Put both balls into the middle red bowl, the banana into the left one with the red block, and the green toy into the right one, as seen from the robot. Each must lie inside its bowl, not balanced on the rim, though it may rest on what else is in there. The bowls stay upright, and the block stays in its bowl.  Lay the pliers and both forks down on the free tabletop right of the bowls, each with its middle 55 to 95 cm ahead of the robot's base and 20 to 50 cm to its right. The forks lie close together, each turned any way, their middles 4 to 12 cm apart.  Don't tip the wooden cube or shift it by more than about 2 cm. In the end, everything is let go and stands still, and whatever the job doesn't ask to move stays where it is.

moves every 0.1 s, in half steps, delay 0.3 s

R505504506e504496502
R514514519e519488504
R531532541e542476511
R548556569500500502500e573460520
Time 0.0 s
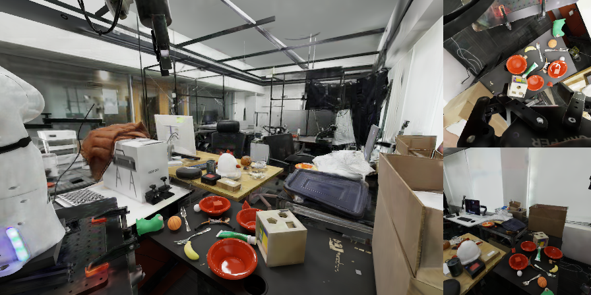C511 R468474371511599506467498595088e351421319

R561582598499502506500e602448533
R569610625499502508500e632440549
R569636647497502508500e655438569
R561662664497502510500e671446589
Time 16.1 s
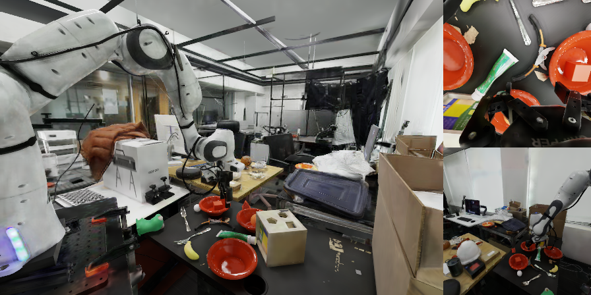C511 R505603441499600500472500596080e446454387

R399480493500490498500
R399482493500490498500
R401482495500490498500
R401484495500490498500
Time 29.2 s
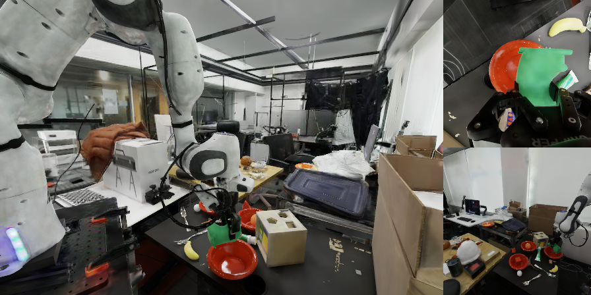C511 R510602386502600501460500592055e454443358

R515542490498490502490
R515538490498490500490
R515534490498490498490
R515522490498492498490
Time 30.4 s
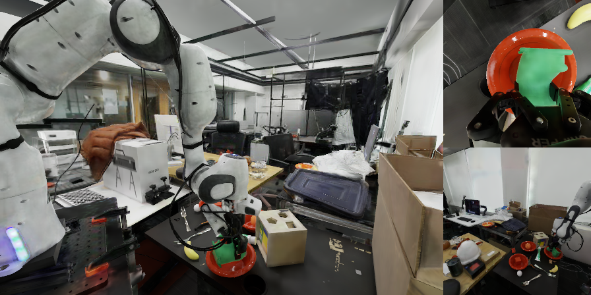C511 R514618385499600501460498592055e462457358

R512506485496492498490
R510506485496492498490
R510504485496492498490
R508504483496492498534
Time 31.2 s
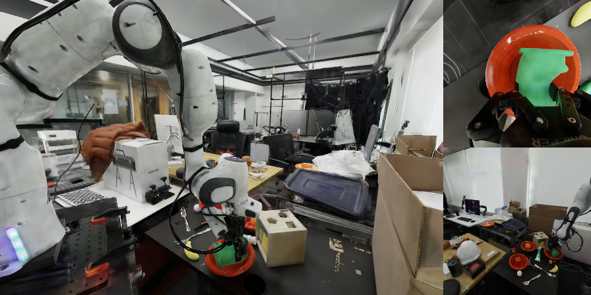C511 R514621384500600501460499591058e463460358

R500496500500498500508
R498496500
R496496500
R496496500
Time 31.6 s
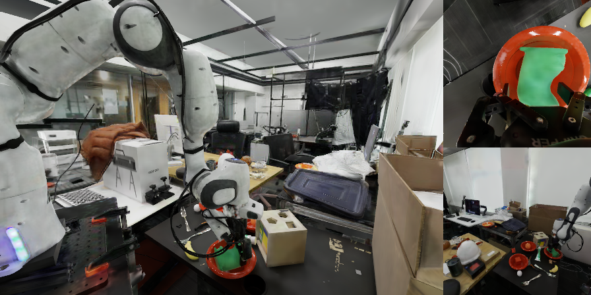C511 R516622383500600500457500590088e463460358

R496496500
R496496500
R496496500
R496496500
R496496500
R496496500
R496496500
R496496500
R496496500
R496496500
R496496500
R498496500
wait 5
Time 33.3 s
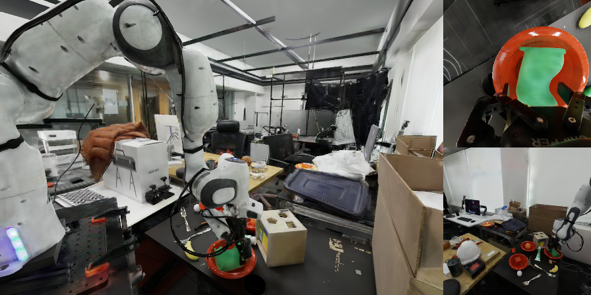C511 R515621383500600500457500590088e463460358

hold
R500484500
R500466500
R496440500500496500500
R492418501500492500500
R474420505500476500500
R461430508500462500500
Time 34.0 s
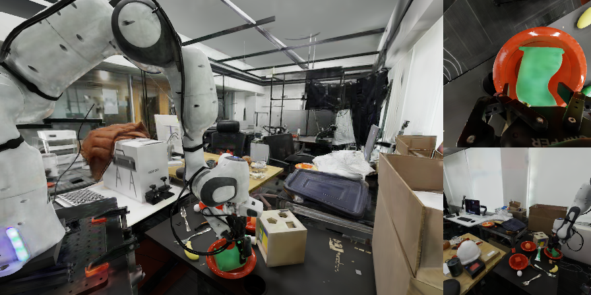C511 R515619383500600500456500590088e462458358

R449454510500452502494
R445474510500448502494
R445488510500444502493
R449496512502444500500
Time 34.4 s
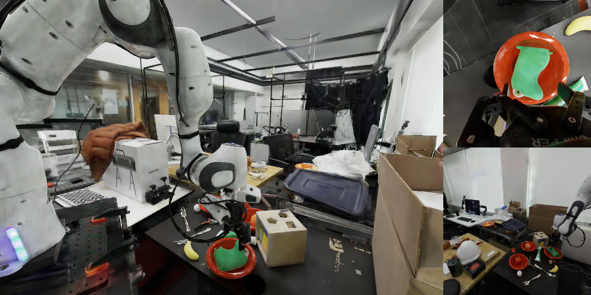C511 R514610385501600500449501586088e459450357

R451498516504444500495
R456498517504444498500
R458496519506444497495
R458496521506444497500
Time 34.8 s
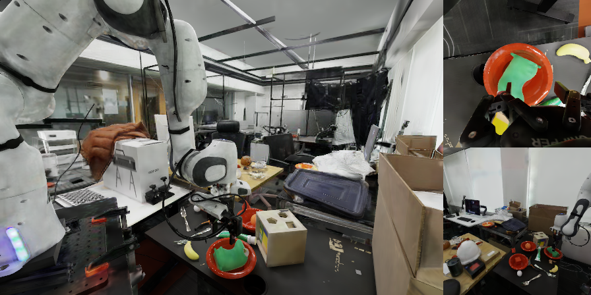C511 R504607387499600498426500567079e456446356

R458496523506442497495
R459496525506442495500
R459498525506442495495
R459498527506444495500
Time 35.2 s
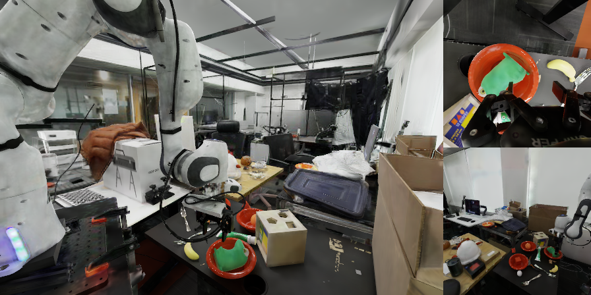C511 R496607389498600498410499544074e455444356

R461498525506444495500
R463498524506444495500
R462500522504442496494
R462500522504442496494
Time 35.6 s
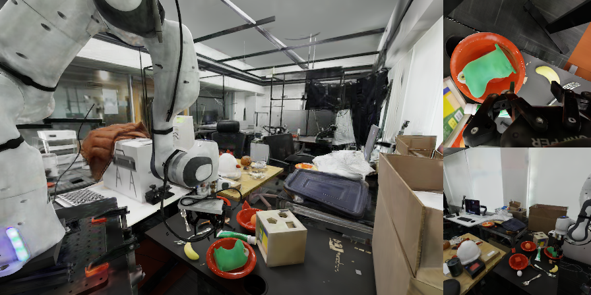C511 R489608392498600498402498521069e455444357

R462500522504442496493
R464500522506446497500
R476500519506460497500
R482500516506464497500
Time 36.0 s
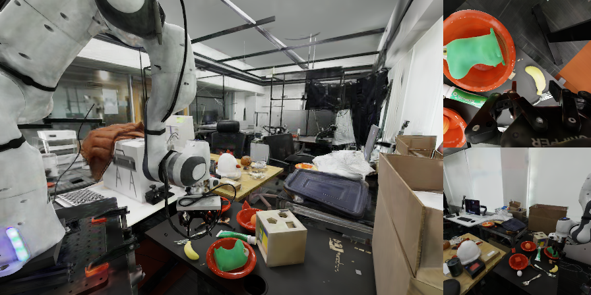C511 R482608394498600498400498493062e454443360

R486500516506468497500
R488500515506468495500
R488500515506472497500
R490502515506474497500
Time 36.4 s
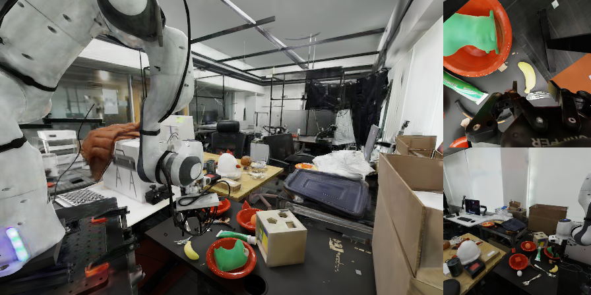C511 R475609397498600498405498469060e453443362

R490502517506476497500
R490502515506476497500
R492502515506480497500
R497502512506486497500
